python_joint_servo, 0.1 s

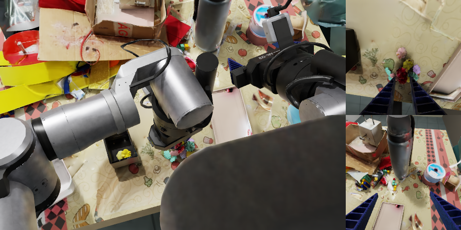R joints -10 -8 -6 -139 -14 87 -93, 435 -221 179, 80 12 -59, 15 -99 0, 103. L joints -77 22 -72 -83 71 84 -3, 325 -29 44, 0 -1 -100, 26 -97 1, 29. Camera 101 46 836, 34 -10 -93, -27 -96 0
right.servo_j([-0.170, -0.131, -0.112, -2.422, -0.246, 1.524, -1.620])
right.gripper.move(0.103)
left.servo_j([-1.347, 0.387, -1.252, -1.455, 1.247, 1.466, -0.056])
left.gripper.move(0.029)

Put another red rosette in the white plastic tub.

left.servo_j([-1.328, 0.373, -1.269, -1.426, 1.230, 1.443, -0.044])
left.gripper.move(0.030)
